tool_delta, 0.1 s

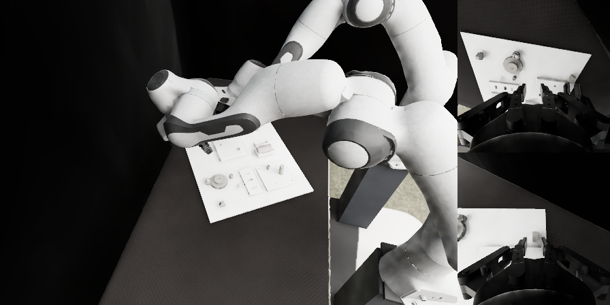R -73 842 838, -53 82 -21, -35 1 94, 29. L -80 751 683, 31 94 16, -47 0 88, 29. Camera 890, 0 75 66, 100 0 0

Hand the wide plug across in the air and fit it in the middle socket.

R496503508499501499501 L500500500500500500500
